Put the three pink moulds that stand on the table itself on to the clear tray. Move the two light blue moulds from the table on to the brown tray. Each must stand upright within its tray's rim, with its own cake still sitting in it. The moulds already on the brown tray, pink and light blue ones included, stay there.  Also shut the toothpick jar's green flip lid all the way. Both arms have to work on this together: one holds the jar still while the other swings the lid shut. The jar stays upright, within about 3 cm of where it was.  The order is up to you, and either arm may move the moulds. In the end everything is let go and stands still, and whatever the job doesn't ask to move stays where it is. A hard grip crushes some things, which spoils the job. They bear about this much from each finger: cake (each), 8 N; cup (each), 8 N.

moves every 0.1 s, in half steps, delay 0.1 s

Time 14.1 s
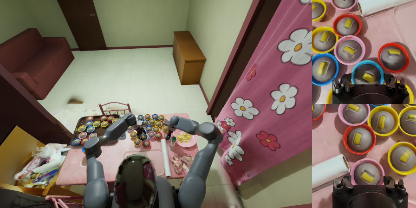C548 R522800410485599506533500594071e577674347 L464799409533594491472500404074e388714343

R498486500 L500486500
R498470500 L500472500
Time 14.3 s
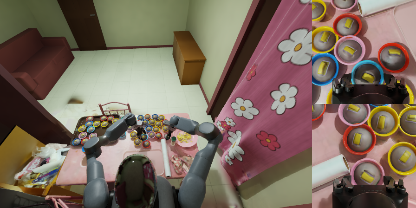C548 R522800410485599506533500594071e577674347 L464799409532594491472500404074e388714343

R498448502e491448493 L500448502
R500436504e489436491 L502434504e489448509
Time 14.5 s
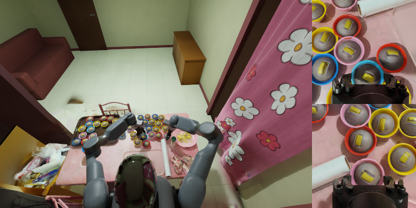C548 R521797410484599505534500594071e577671346 L464796408532594490472499404074e387712343

R503440506 L504436504e491444509
R502450502 L497448506
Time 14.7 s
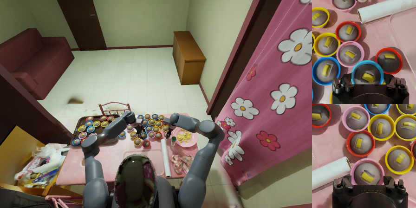C548 R521790410484599506533500594071e576665345 L465789409533594490472500404074e386708344

R502474498 L498472502
R502490502e492480499 L500490502
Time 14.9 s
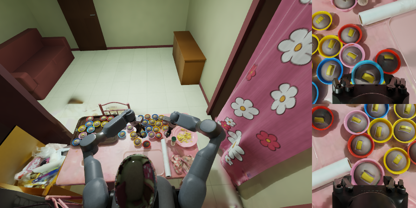C548 R521786410484599506533500594071e576662344 L464785409532594491472500404074e386704344

Re490486501
R504496504
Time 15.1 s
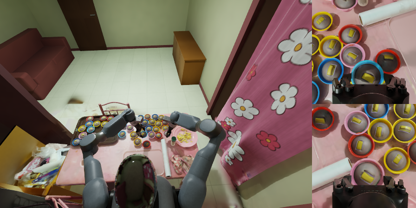C548 R521786410484599505533500594071e575661344 L464785409532594491472500404074e385704344

R502496502
hold
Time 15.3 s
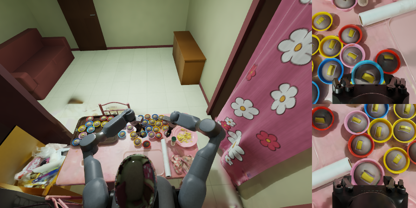C548 R521786410485599505533500594071e575661344 L464785409533594491472500404074e385704344

hold
hold
hold
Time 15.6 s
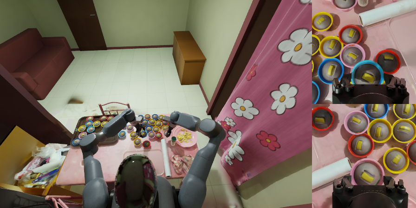C548 R521785410485599506533500594071e575660344 L464785409533594491472500404074e385704344

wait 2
R484500478 L470498501500496500500
R466500459500504500500 L440498501500492500500
R442500427500506502500 L403500505500486500500
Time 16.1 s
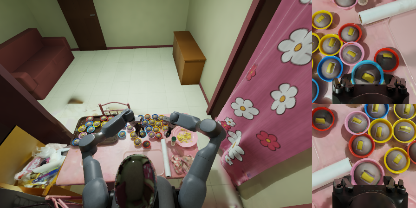C548 R520786408485599506535499594071e576660344 L460784409533594491474500403074e383704343

R432498407500508502500e499476490 L391498504500484500500
R430498391498506502500e491470493 L379500503500482500500e438478456
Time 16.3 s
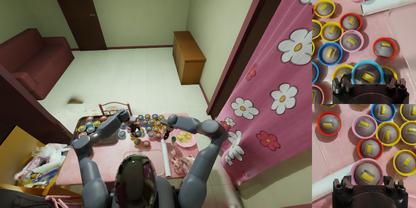C548 R514785401484598508539499592071e577659342 L449784410533594493480500402074e376703339

R437498392498506498500 L381500503500482498500e442476457
R442502386496506498500 L377500507500482500500
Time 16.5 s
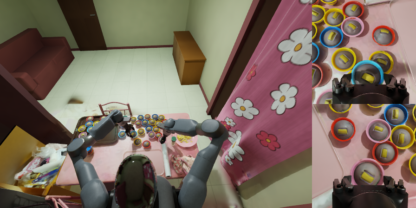C548 R507785391485598508542499591071e576656342 L437784410534594495487500401074e370701334

R442500384498506500500e484478499 L377500507500482500500
R446498385500506500500 L375500507500482502500
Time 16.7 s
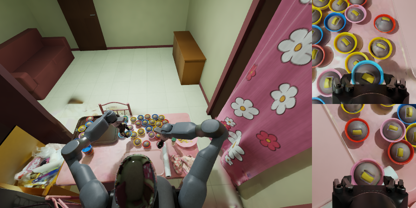C548 R501785380485599508546499589071e575655341 L424784410534594497493500400074e365699330

R450498383498506500500 L375500507500480500500
R450514389498504502500 L375498507502480500500
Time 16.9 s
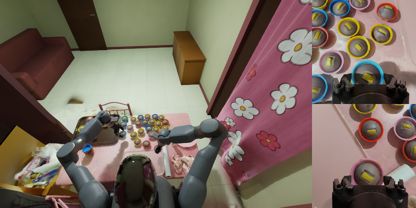C548 R496785369486599509549499587071e574653342 L411784411534594499499499400074e361699325

R453528399500504500500e437490528 L371500506500480500500
R474554433e432504536 L375502507500480500500e484486480
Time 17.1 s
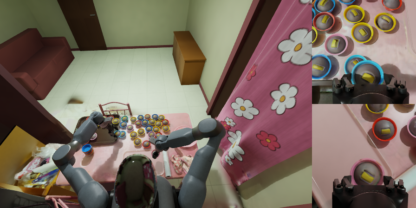C548 R491787359485598510552499585071e570653344 L398784411534594502506500400074e358698322

R494570473 L373502509500480500500e487486485
R504560496 L369508506500480502500
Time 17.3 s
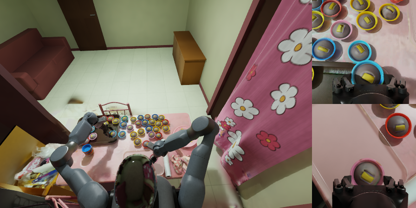C548 R489792354486598510552499586071e564654347 L386784412534594504513500401074e356697320

R502540496 L375516507500480502500
R500520500500500500519e475498508 L421552503500488500500
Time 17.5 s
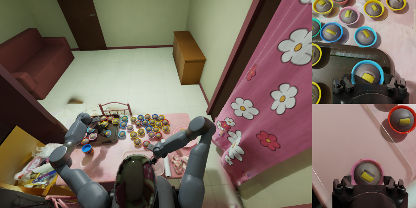C548 R489798353486599509552499585071e562657350 L373784412533594507520500402074e356697319

R500510498498500500519e474486504 L468580501500494500500
R500500502500500500513 L498570498
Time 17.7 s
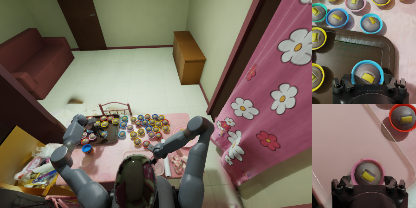C548 R489799353486599509552500585081e560657350 L366790413533594508523500403074e357699320

L498544498
L496520502500498500515
